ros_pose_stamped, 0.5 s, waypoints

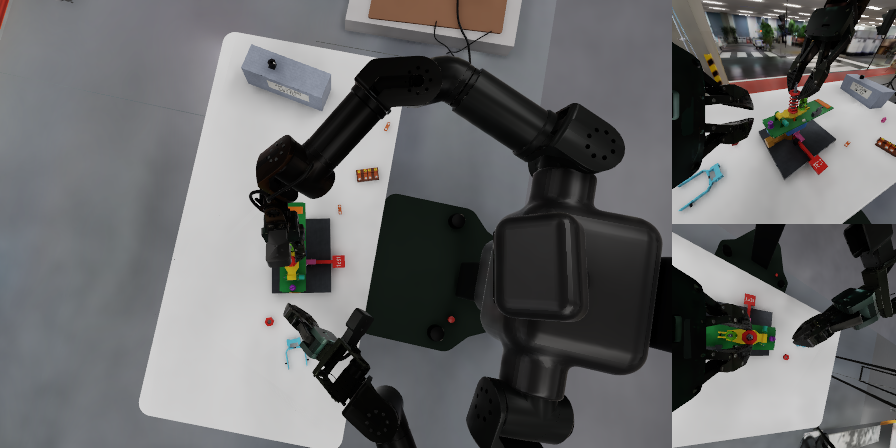R 481 63 179, -15 49 -86, 95 31 1, 27. L 449 183 168, 66 -39 -65, -63 18 -75, 17. Camera 368 57 1193, 2 -11 -99, -98 -22 1
right_pose: {position: {x: 0.4810, y: 0.0635, z: 0.1787}, orientation: {x: -0.567, y: -0.781, z: -0.160, w: 0.210}}
right_gripper: {position: 0.0272}
left_pose: {position: {x: 0.4491, y: 0.1832, z: 0.1684}, orientation: {x: -0.514, y: 0.748, z: -0.380, w: 0.178}}
left_gripper: {position: 0.0174}

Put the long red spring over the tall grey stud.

right_pose: {position: {x: 0.4811, y: 0.0636, z: 0.1778}, orientation: {x: -0.561, y: -0.783, z: -0.164, w: 0.211}}
right_gripper: {position: 0.0422}
left_pose: {position: {x: 0.4491, y: 0.1833, z: 0.1685}, orientation: {x: -0.514, y: 0.748, z: -0.380, w: 0.178}}
left_gripper: {position: 0.0404}
